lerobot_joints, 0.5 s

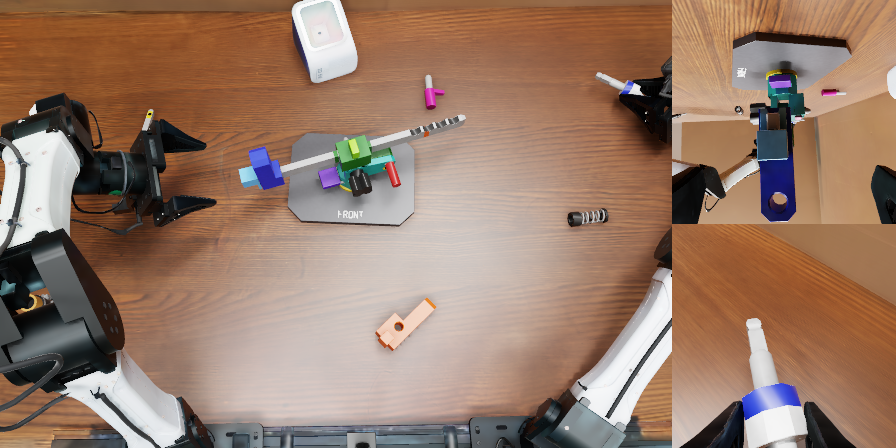R joints -37 159 139 -49 -60 -75, 551 -474 48, 67 58 -46, 70 -70 13, 30. L joints 19 113 85 -70 57 -77, 375 228 144, 20 -82 -54, 98 19 6, 84. Camera 49 44 896, 31 -1 -95, -2 -100 0
{"right_j1.pos": -37.0, "right_j2.pos": 159.3, "right_j3.pos": 138.7, "right_j4.pos": -49.0, "right_j5.pos": -60.4, "right_j6.pos": -75.2, "right_grip.pos": 30, "left_j1.pos": 19.4, "left_j2.pos": 113.3, "left_j3.pos": 85.1, "left_j4.pos": -69.5, "left_j5.pos": 56.8, "left_j6.pos": -77.3, "left_grip.pos": 86}

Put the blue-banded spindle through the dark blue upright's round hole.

{"right_j1.pos": -44.2, "right_j2.pos": 161.1, "right_j3.pos": 144.7, "right_j4.pos": -51.4, "right_j5.pos": -68.5, "right_j6.pos": -76.7, "right_grip.pos": 0, "left_j1.pos": 19.8, "left_j2.pos": 116.6, "left_j3.pos": 89.9, "left_j4.pos": -69.6, "left_j5.pos": 45.6, "left_j6.pos": -70.3, "left_grip.pos": 86}
